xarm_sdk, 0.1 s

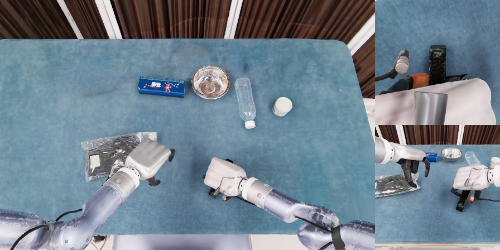R 346 -118 34, -1 -3 -100, 45 89 -3, 26, tips 2 94 116, -10 119 147, -15 76 83, -32 81 78, -49 78 72. L 365 49 105, -23 -38 -90, 87 -49 -2, 59, tips 8 84 129, 24 134 145, 24 81 83, 41 86 74, 58 82 68. Camera 222 -20 843, 35 0 -94, 0 -100 0
right.set_servo_cartesian([346.5, -117.9, 33.7, -178.4, 0.2, 153.0])
right.set_gripper_position(233)
right.move_thumb(2.1, 94.4, 116.2)
right.move_index(-10.2, 118.7, 147.4)
right.move_middle(-14.9, 75.8, 83.0)
right.move_ring(-31.9, 80.6, 77.5)
right.move_little(-48.7, 78.3, 72.2)
left.set_servo_cartesian([365.2, 49.3, 104.9, -179.0, 25.9, 61.3])
left.set_gripper_position(524)
left.move_thumb(8.0, 84.2, 129.0)
left.move_index(24.4, 134.4, 145.2)
left.move_middle(24.4, 81.3, 82.9)
left.move_ring(40.6, 86.0, 73.8)
left.move_little(58.1, 82.1, 68.0)

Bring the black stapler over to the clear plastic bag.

right.set_servo_cartesian([340.8, -116.2, 34.7, -178.4, -0.7, 156.2])
right.set_gripper_position(0)
left.set_gripper_position(525)
